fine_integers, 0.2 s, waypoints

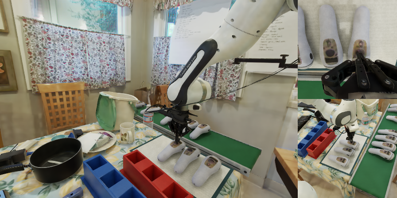R 576 -143 82, 1 1 -100, 94 -35 1, 0. Camera 456 521 471, 39 -88 -27, -91 -41 4
57650,-14271,8213,25778,17926,200,16

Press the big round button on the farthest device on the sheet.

57568,-14088,6413,26002,17724,-64,1
